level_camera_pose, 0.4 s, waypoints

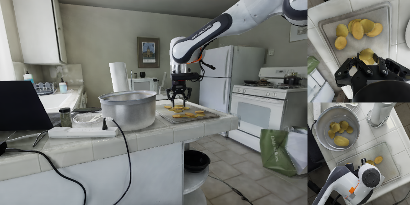R 132 198 842, 1 100 0, -100 1 -9, 56. Camera 243, -1 21 98, 100 3 0
R533550461501600500400501491056

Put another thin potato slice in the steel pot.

R512520449490599504402489519047
